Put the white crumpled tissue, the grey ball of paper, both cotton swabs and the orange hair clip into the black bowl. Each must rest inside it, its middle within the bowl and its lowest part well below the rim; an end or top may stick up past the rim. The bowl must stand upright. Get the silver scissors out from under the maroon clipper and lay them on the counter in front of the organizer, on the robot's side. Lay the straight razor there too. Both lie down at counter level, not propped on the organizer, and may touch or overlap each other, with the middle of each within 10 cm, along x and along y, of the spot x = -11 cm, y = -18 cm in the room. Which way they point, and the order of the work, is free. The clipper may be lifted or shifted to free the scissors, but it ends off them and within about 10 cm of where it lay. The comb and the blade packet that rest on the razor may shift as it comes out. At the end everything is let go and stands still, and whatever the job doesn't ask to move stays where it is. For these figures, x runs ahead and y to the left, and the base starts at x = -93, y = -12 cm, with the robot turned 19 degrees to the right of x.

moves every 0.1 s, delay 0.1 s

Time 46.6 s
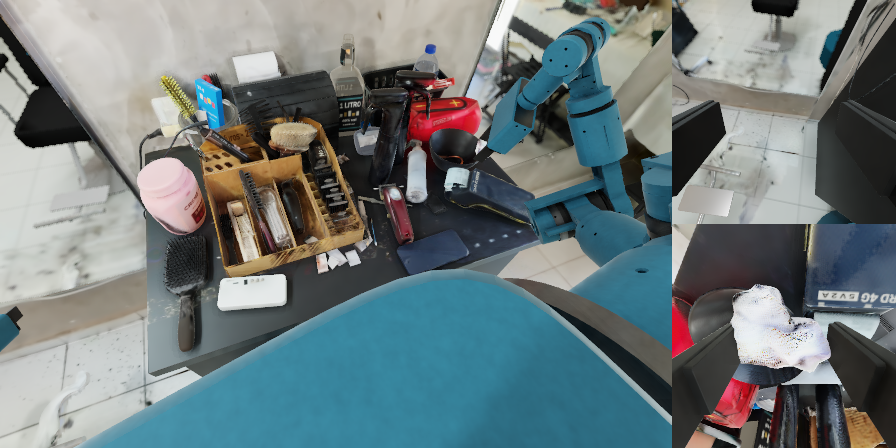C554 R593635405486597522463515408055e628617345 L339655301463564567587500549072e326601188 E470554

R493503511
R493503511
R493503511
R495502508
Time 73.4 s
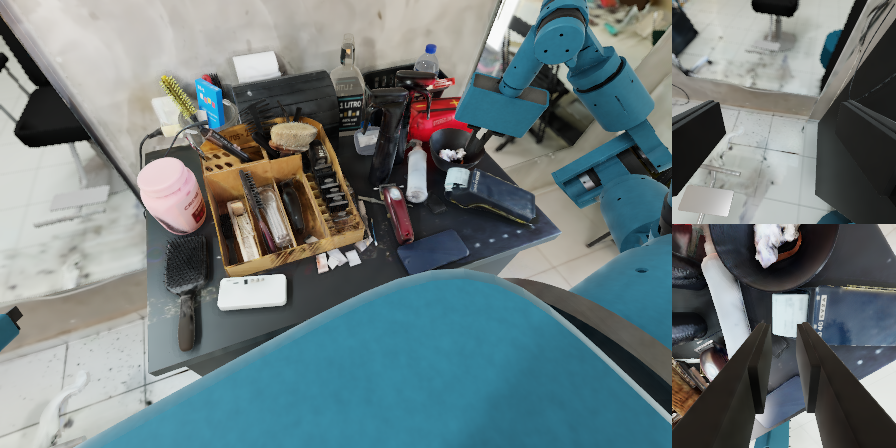C554 R580622391498598518596507472016e634595355 L339655301463564567587500549072e326601188 E470554

R497495496e495503502
Re496504501
hold
hold
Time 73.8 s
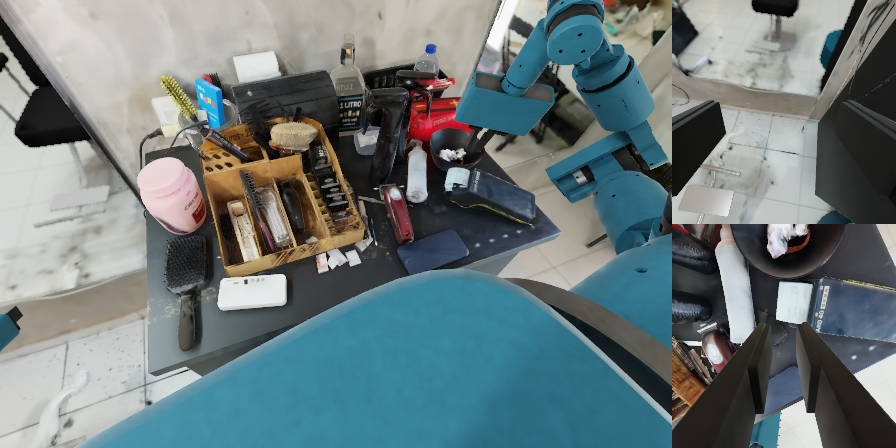C554 R578619388497598520597507477016e631595357 L339655301463564567587500549072e326601188 E470554

hold
R489505500499499500500e490505503
R459519497498497501500e467516510
R425534488496494502500e441528514
R403541476495490503500e423535511
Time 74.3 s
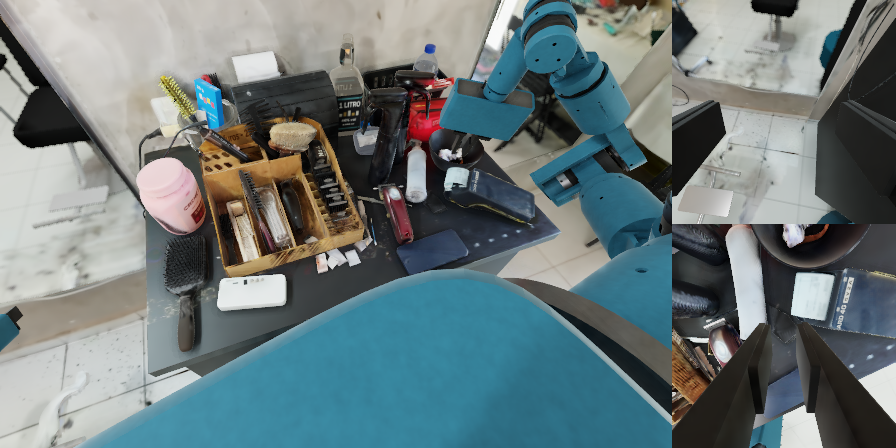C554 R567624387496598518598507480016e622599359 L339655301463564567587500549072e326601188 E470554

R398538466496489503500e417535503
R411529462497491503500e426528497
R442517471498494502500e452517495
R478506488e481507497
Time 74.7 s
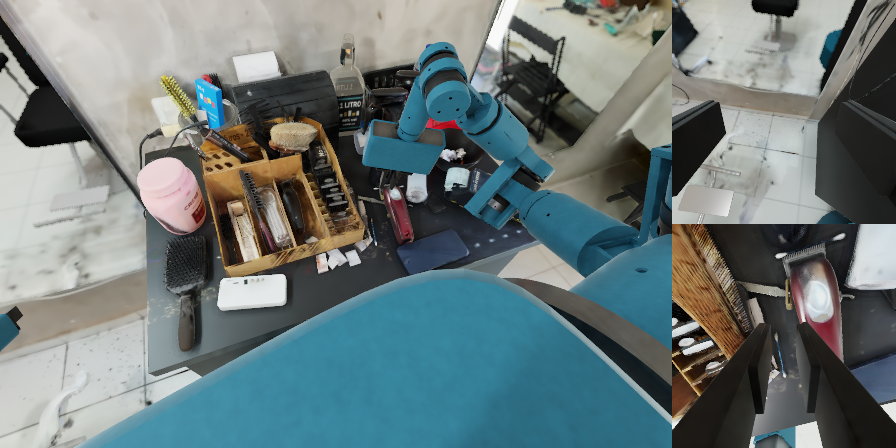C554 R529638375490599512599511492016e593612361 L339655301463564567587500549072e326601188 E470554

R496501498
hold
hold
hold
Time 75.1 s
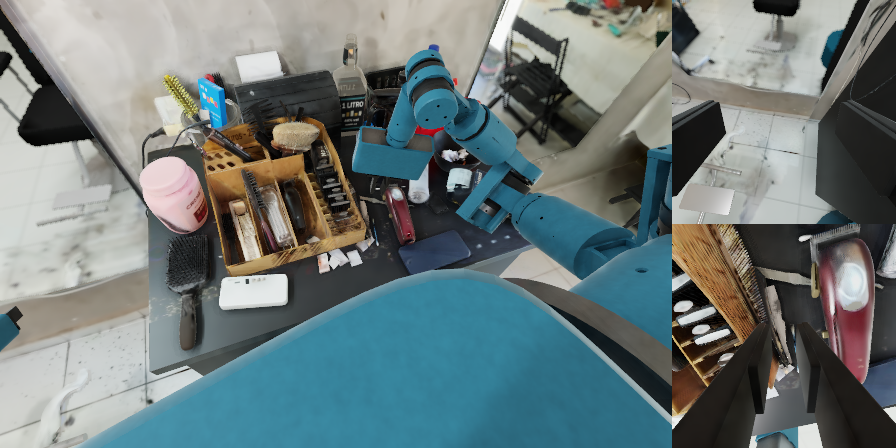C554 R526639373490599512599511493016e589613360 L339655301463564567587500549072e326601188 E470554

R500506498501499499500e501503497
R502523495505497496500e504511491
R504540490508493493500e508520483
R504546484509490493500e509524478
R503541481508490494500e510522479
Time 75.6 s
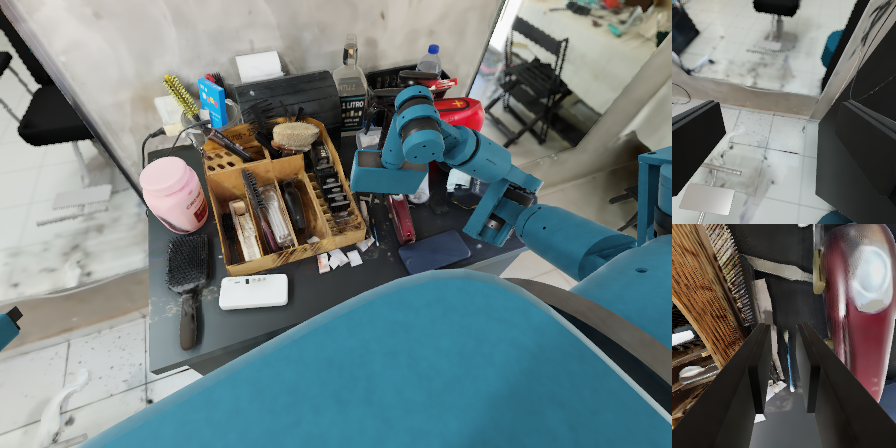C554 R527651371495598520600505501016e591618356 L339655301463564567587500549072e326601188 E470554

R502528484505492496500e507514485
R501511492502496498500e503506494
R501502498
hold
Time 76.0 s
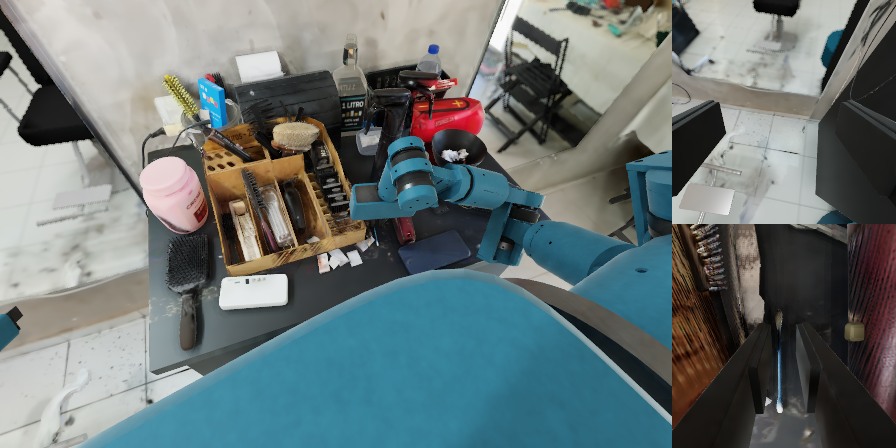C554 R527661366498597526600499510016e594624350 L339655301463564567587500549072e326601188 E470554

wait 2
R501500500499501500500
R502500500
R502500500
R502501500499501500500
R503501500e498507493
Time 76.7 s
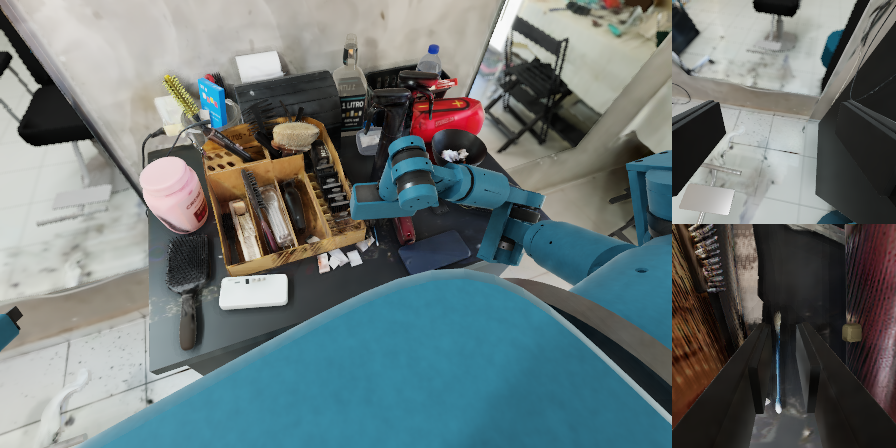C554 R528660366498597526600500509016e594624350 L339655301463564567587500549072e326601188 E470554

R503501500e498509491
R502501499499502500500
hold
R500501500
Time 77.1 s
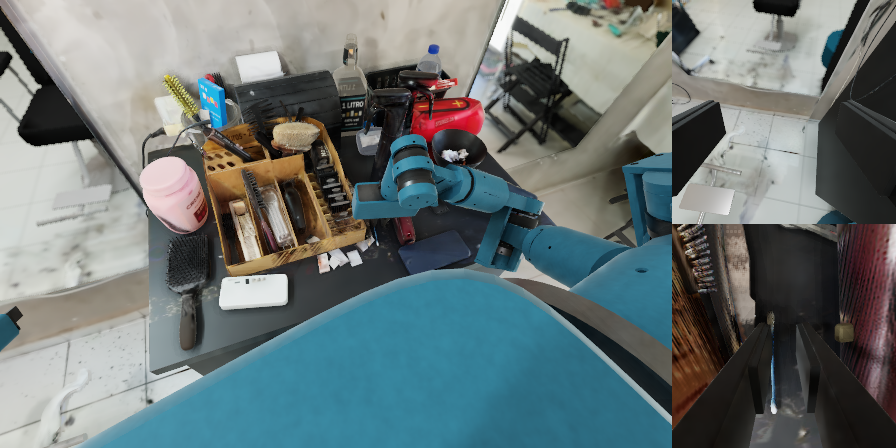C554 R529661366498597525600500508016e593626348 L339655301463564567587500549072e326601188 E470554

R500502500
R500503500e498507493
R500503500e498508492
R500503498
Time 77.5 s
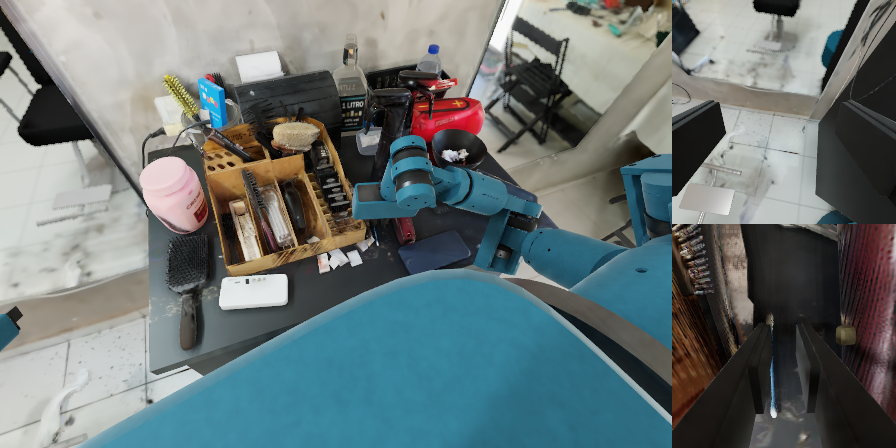C554 R529661366499597525600500508016e593627347 L339655301463564567587500549072e326601188 E470554

R501502499
R500502500
R500500500
R500500500
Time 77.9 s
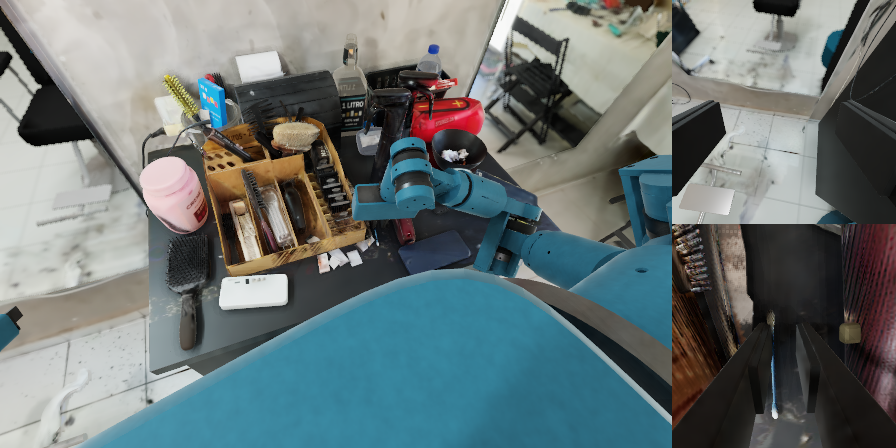C554 R529662366498597525600500507016e593628346 L339655301463564567587500549072e326601188 E470554

R500500500
R500498500
R500498499
hold
R503500500
R505501501
R503501501
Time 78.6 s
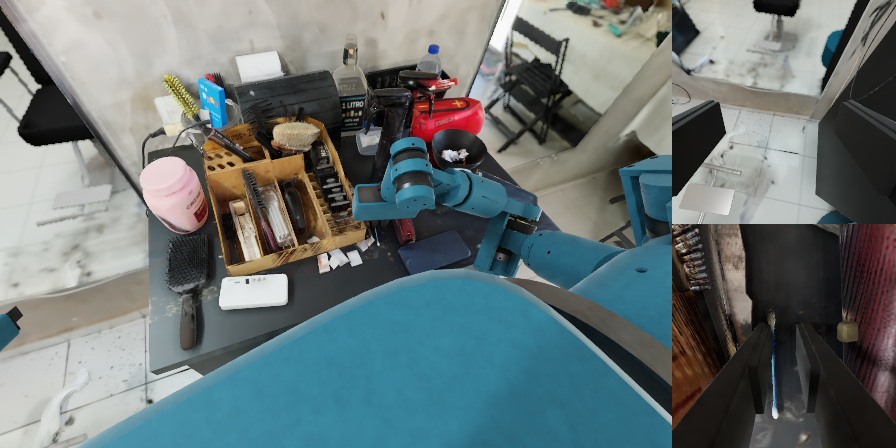C554 R529662366499597525600499507016e593629346 L339655301463564567587500549072e326601188 E470554

R503500500
R505500500e500506493
R504500500e500507492
R501499499
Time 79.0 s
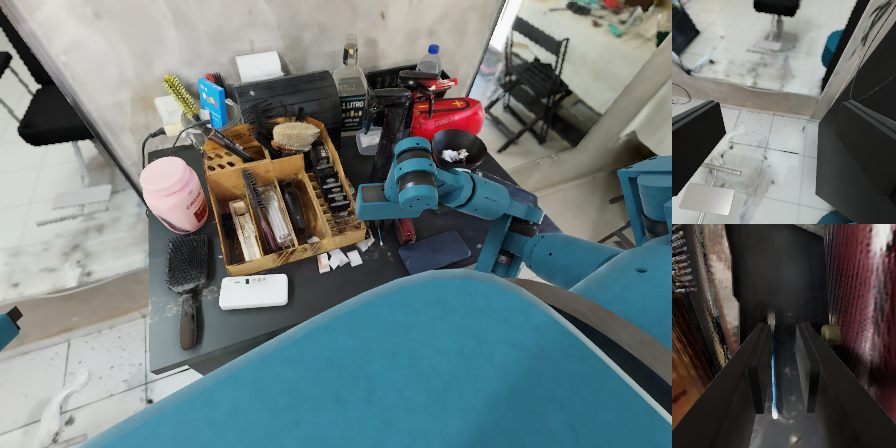C554 R531662366499597525600499507016e594629345 L339655301463564567587500549072e326601188 E470554

R500496500
R499497500
R498498500
R498499500e492506494
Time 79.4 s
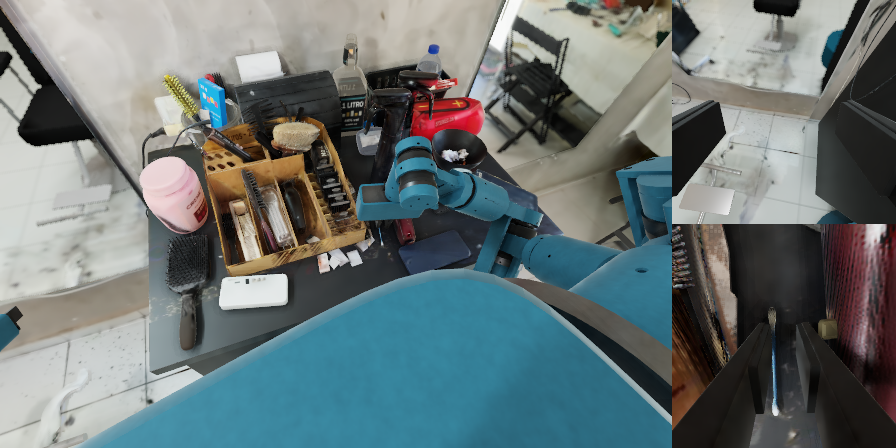C554 R531662366499597524600499507016e593630344 L339655301463564567587500549072e326601188 E470554

R497499500e492507493
R496500498
R497500499
R498499500
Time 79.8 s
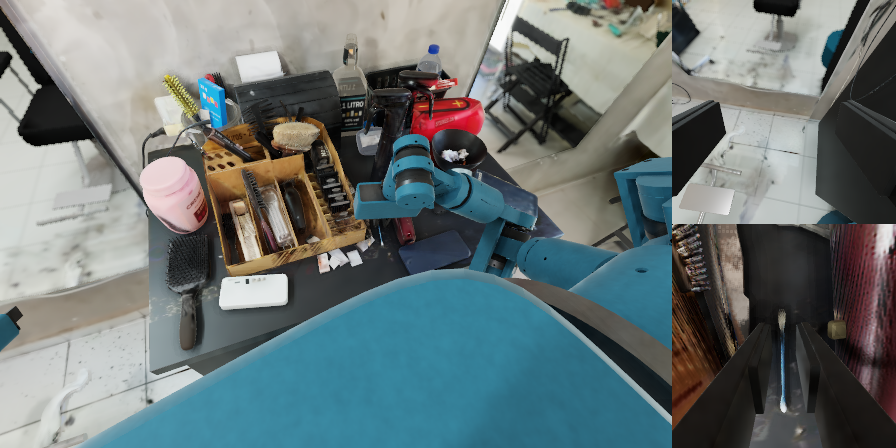C554 R530661366498597525600500508016e590632343 L339655301463564567587500549072e326601188 E470554

R498499500
R498499500e493505494
R498499500e493506493
R497500499
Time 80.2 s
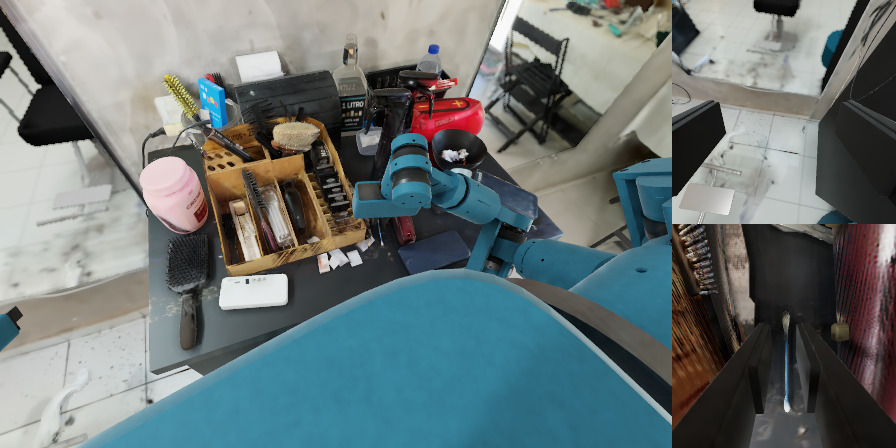C554 R529660366499597525600500508016e588632342 L339655301463564567587500549072e326601188 E470554

hold
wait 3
R500501500
R501501500
R502501499
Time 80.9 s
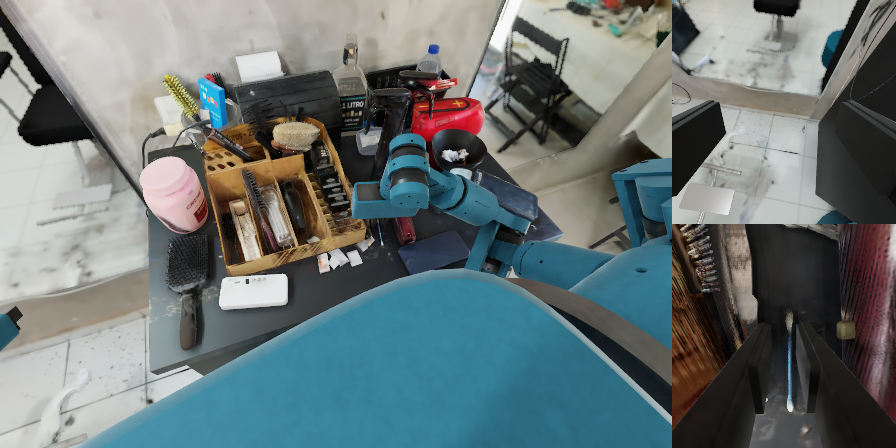C554 R528660366499597525600499507016e587633341 L339655301463564567587500549072e326601188 E470554

R501502499
R502502500
R502502500e499506492
R501502500e498507491
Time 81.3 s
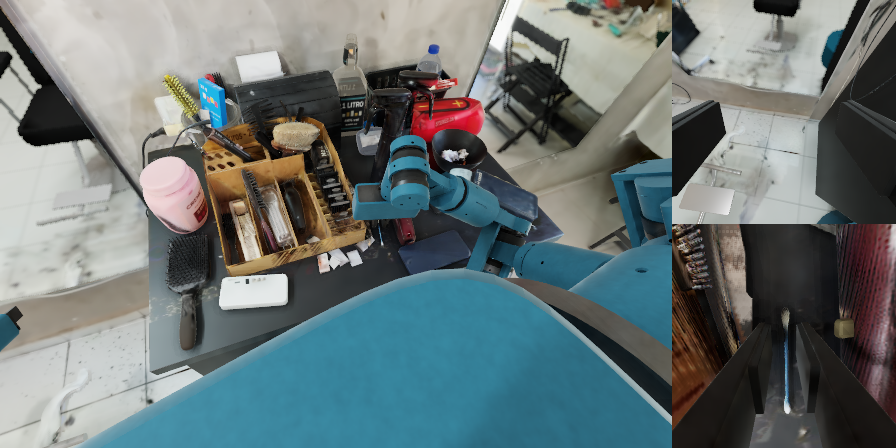C554 R529661366499597525600499507016e588633340 L339655301463564567587500549072e326601188 E470554

R499503499
R500502500
R501502500
R500503500
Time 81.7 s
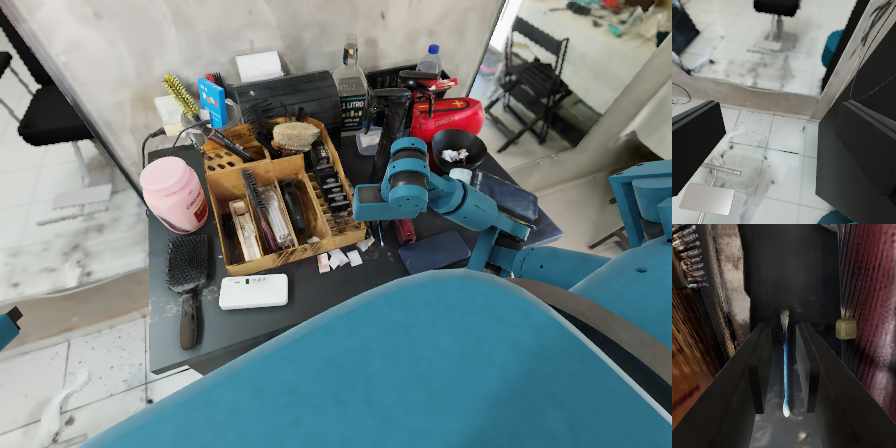C554 R529662366499597524600499507016e587635338 L339655301463564567587500549072e326601188 E470554

R500503500e499505493
R500502500e498506492
R500503499
R500503500
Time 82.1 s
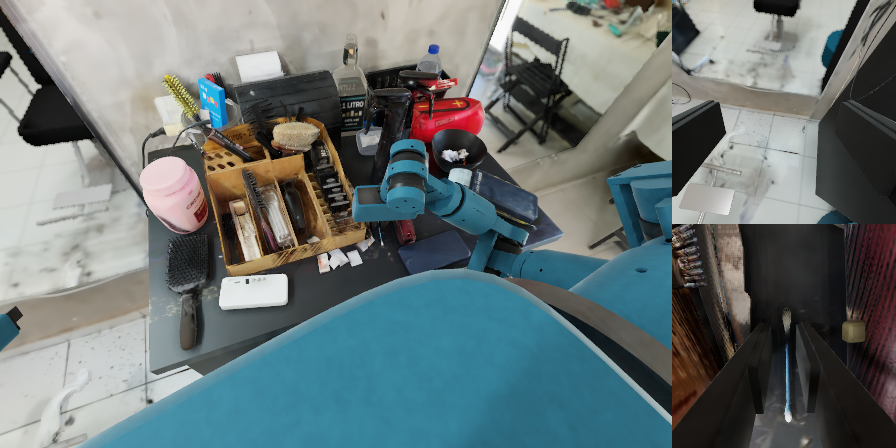C554 R529663366498597525600500507016e587636337 L339655301463564567587500549072e326601188 E470554

R500500500
R500500500
R500500500
R500499499
R500498499
hold
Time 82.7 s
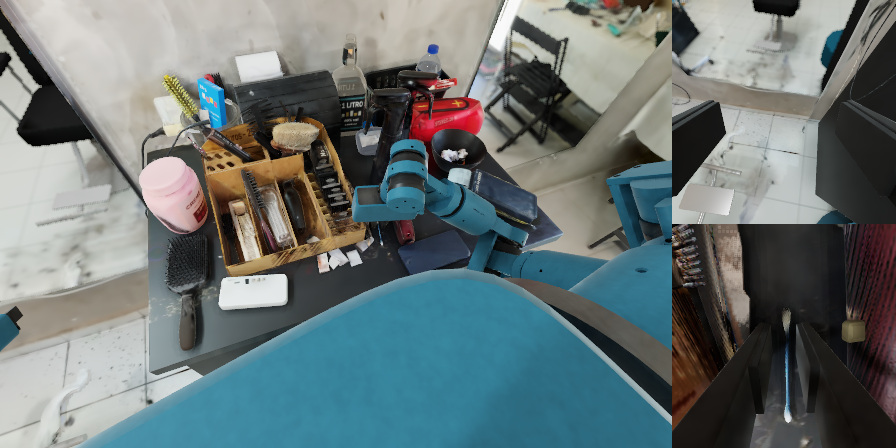C554 R529663366498597525600500507016e587636337 L339655301463564567587500549072e326601188 E470554

R500500500500500500485
R501500500500500500485
hold
hold
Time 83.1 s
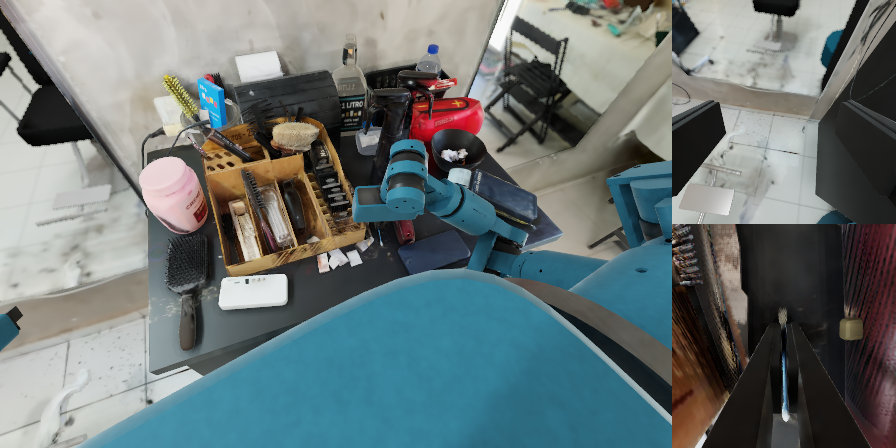C554 R529663366499597525600499507003e586636337 L339655301463564567587500549072e326601188 E470554

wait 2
R498494500501500499499
R496489500502500498499
R497472500
R500457500
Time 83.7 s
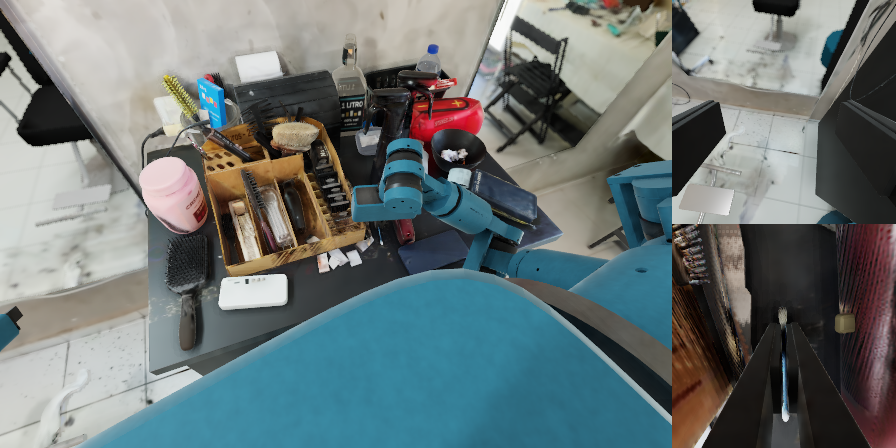C554 R529661365501597525600497507003e584636337 L339655301463564567587500549072e326601188 E470554

R500451501
R498471501
R497492501
hold
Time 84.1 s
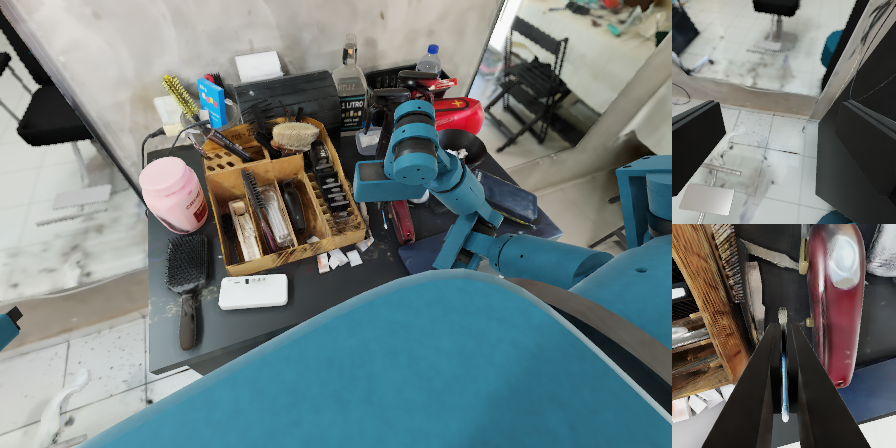C554 R529645366501596526600497507003e574630344 L339655301463564567587500549072e326601188 E470554

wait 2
R506500506499502500499e506498503
R521501523498505499499e523494510
R542501544498509499499e544487518
R562498559498513499499e562479521
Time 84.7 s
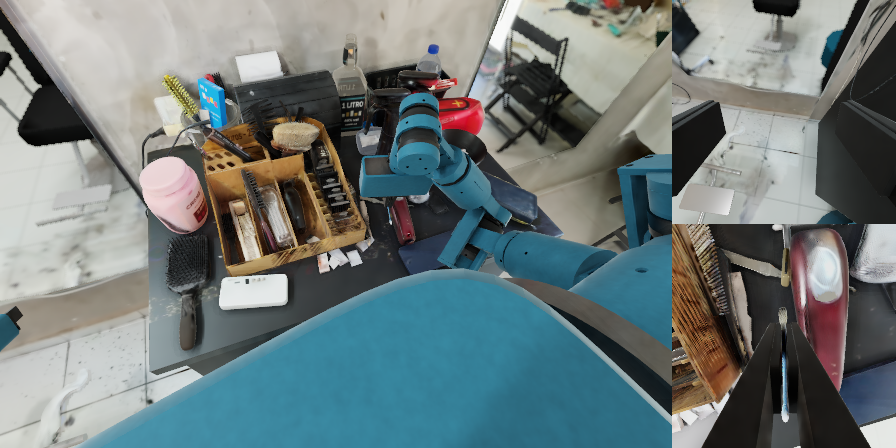C554 R535646372503597524600497502003e581628346 L339655301463564567587500549072e326601188 E470554

R579491566498516501499e573472519
R588481567499518504499e577467514
R590473561500518506499e573464507
R584469550502516507499e565466500
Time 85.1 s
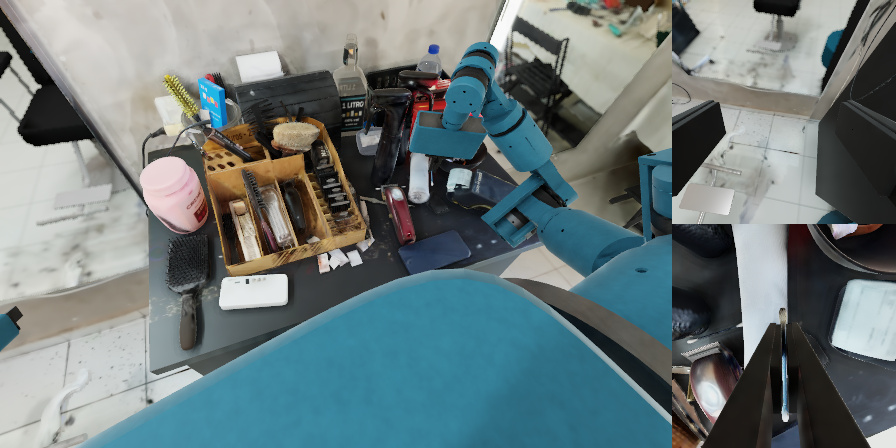C554 R567641398503598520598501480003e609617353 L339655301463564567587500549072e326601188 E470554

R568471536503513507499e551472496
R543480520503508504499e531482496
R517492507501503501499e512493498
R503498501
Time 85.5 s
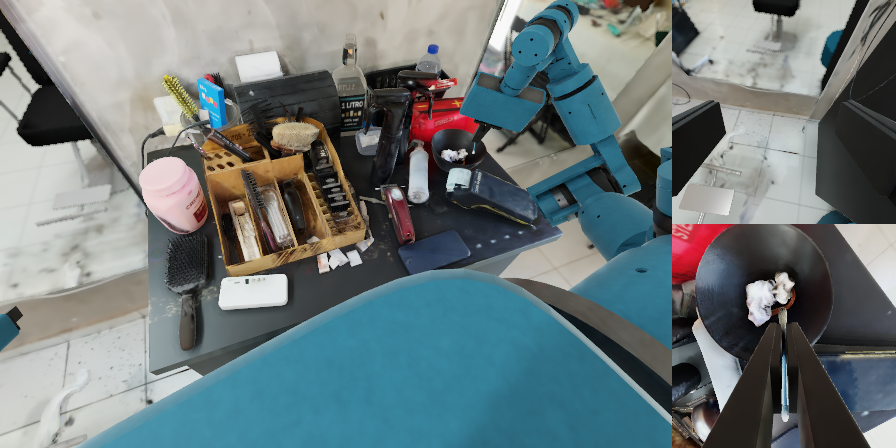C554 R591632411499597523593509465003e628607352 L339655302463564567587500549072e326601188 E470554

hold
hold
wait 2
R501505503
R501510507
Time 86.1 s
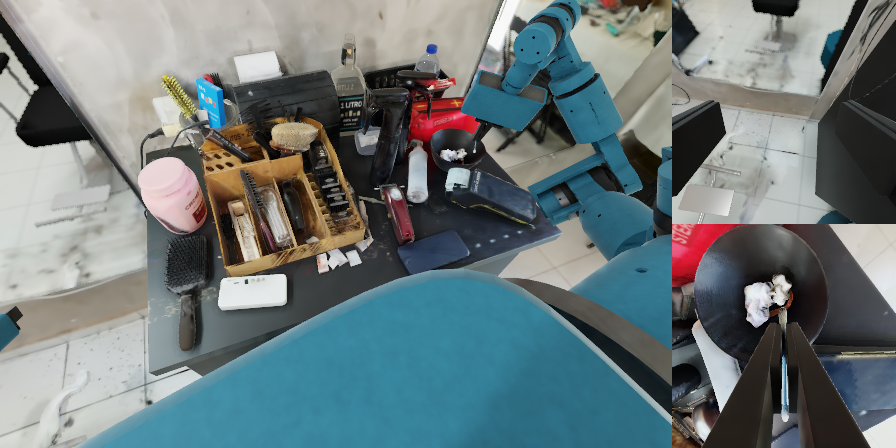C554 R591631411499597523593509465003e628607352 L339655301463564567587500549072e326601188 E470554

R501510508
R501511507
R501508505
R501508505
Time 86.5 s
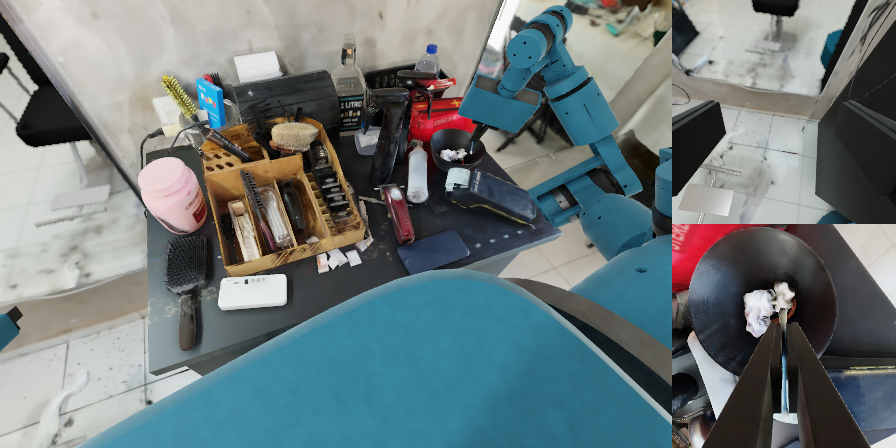C554 R591635415499597523593510465003e628608351 L339655301463564567587500549072e326601188 E470554

R501510507
R501511508
R502511508
R501508504
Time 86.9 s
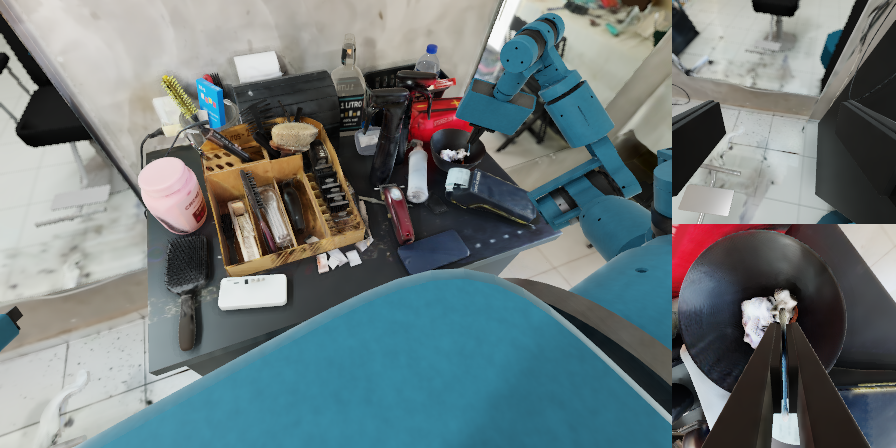C554 R592639418499597523593510465003e628609351 L339655301463564567587500549072e326601188 E470554

R501509504
R501511505
R501512505
R501513506
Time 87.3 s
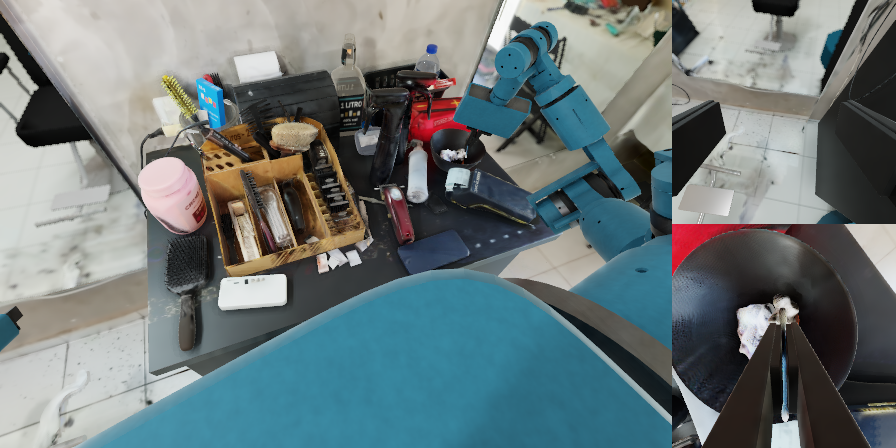C554 R592644420499597523593510465003e628610350 L339655301463564567587500549072e326601188 E470554

R500509504
R500509503
R501511505
R501513506
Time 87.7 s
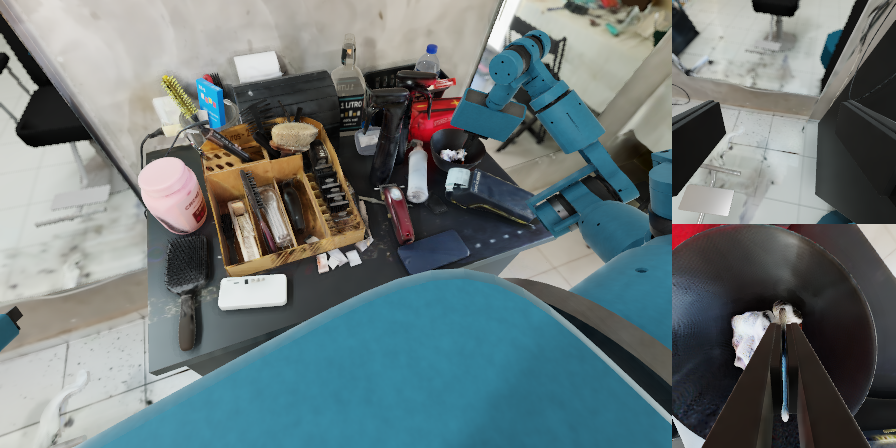C554 R592648422499597524593510465003e628611349 L339655301463564567587500549072e326601188 E470554

R501513506
R501509503
R500503501500500500514
R500501500500500500513
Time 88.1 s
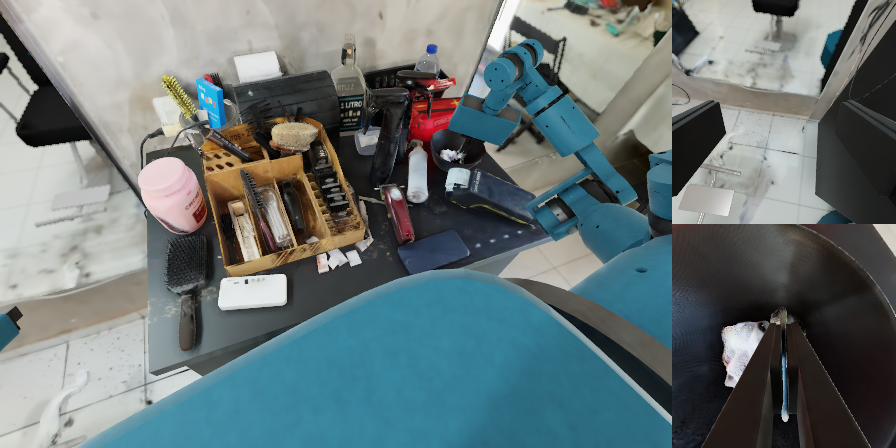C554 R593652424499597523593510465005e627612349 L339655301463564567587500549072e326601188 E470554

R500500500500500500506
hold
hold
hold
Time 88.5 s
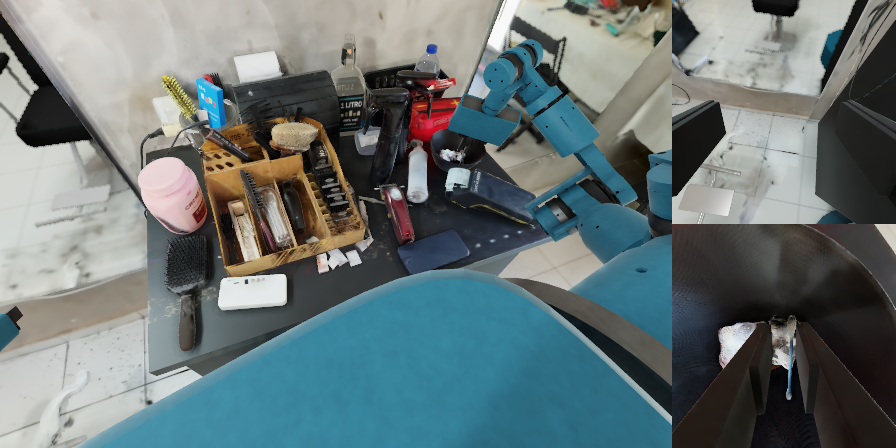C554 R593653424499597523593510465015e627612349 L339655301463564567587500549072e326601188 E470554

R499489495
R499477489
R498474488
R498473489
R492474481497493499540
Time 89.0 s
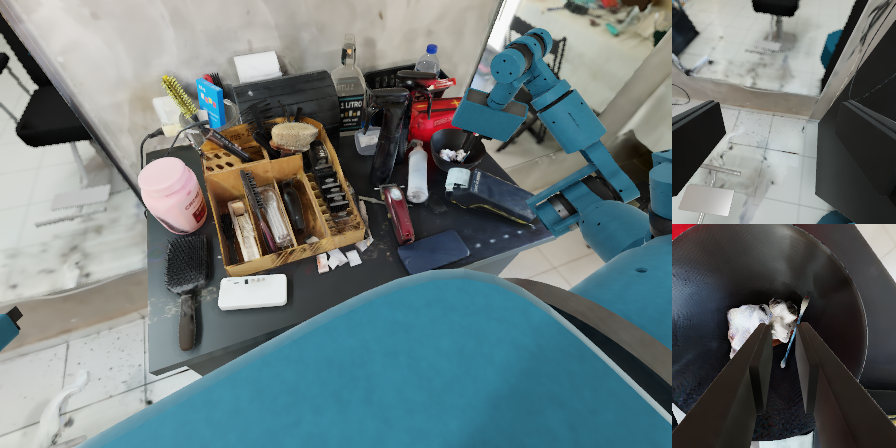C554 R592645420499597523593509465015e628610350 L339655301463564567587500549072e326601188 E470554

R486476473494485498540
R483476471493483498535
R483476470493483498519
R483476470493483498500
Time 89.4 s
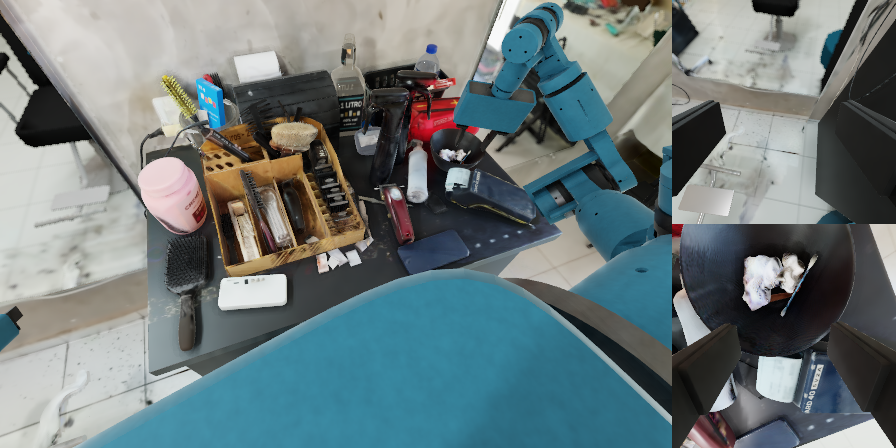C554 R587635408498599513599504484060e625606354 L339655301463564567587500549072e326601188 E470554

R483476471493483498500
R490485485497491499500
R497495497
hold
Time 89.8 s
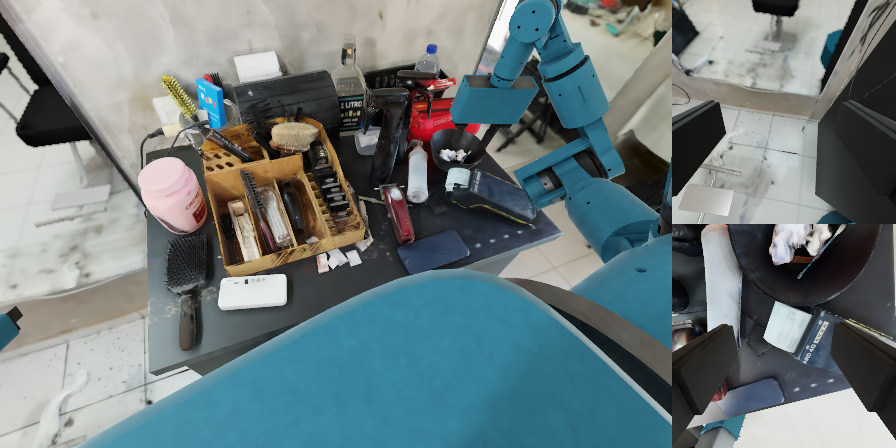C554 R581627399498600506600502502062e621603358 L339655301463564567587500549072e326601188 E470554

hold
hold
R490504498500499499500e496500501
R465516491500497499500e488503503
R438530479499495499500e478506505
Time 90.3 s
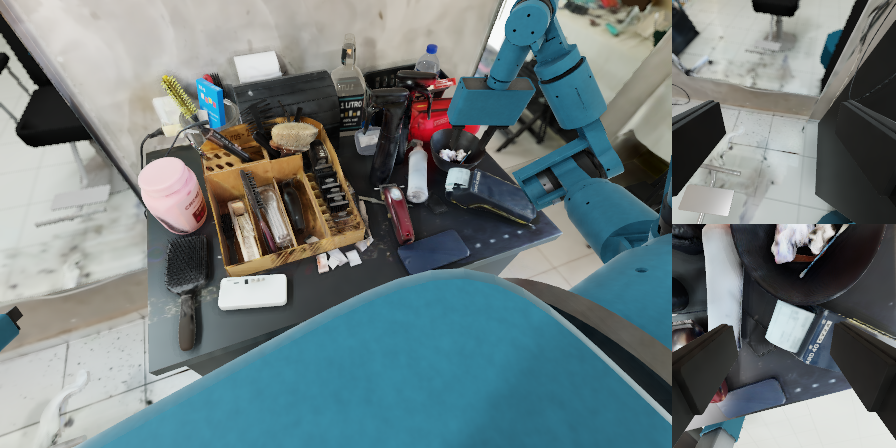C554 R578629398499600506600501503062e619603359 L339655301463564567587500549072e326601188 E470554

R423540463498493498500e471507505
R424544450497492499500e470508504
R440539448496493499500e474508502
R464525463496496499500e482505501
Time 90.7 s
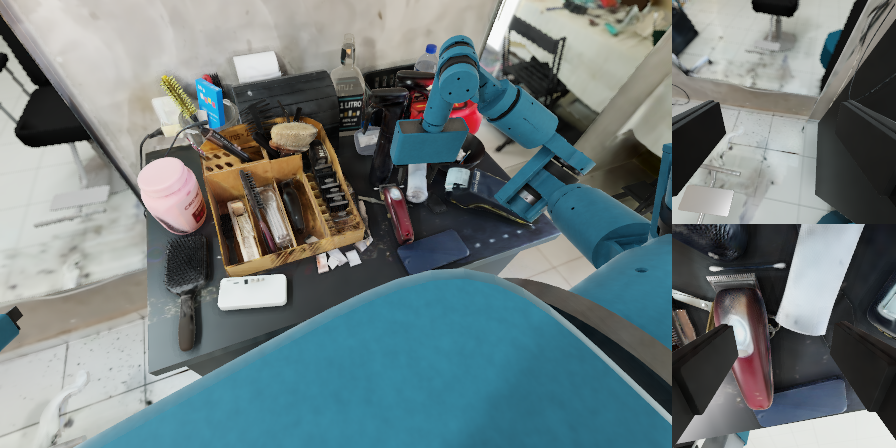C554 R547645382500600503599500511062e609606361 L339655301463564567587500549072e326601188 E470554

R486510485e493502501
R498502497
hold
hold
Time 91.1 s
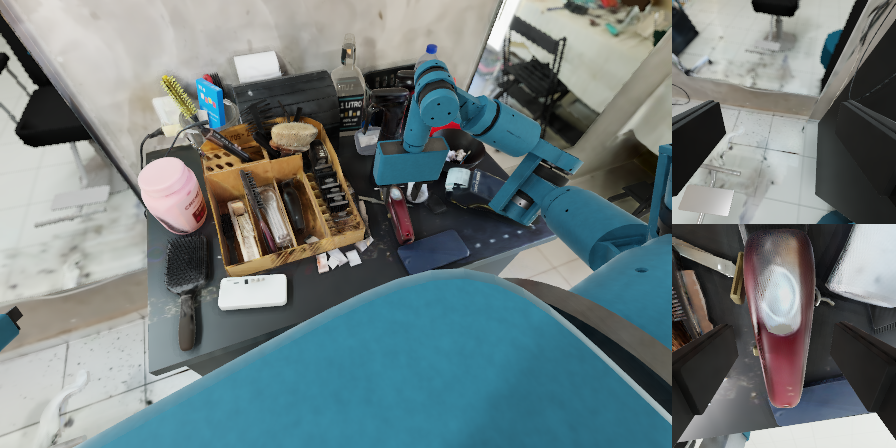C554 R541649376501600500599499514062e605608361 L339655301463564567587500549072e326601188 E470554

hold
R500505500
R500511500
R500514499500499500500
R501514500
R501514500
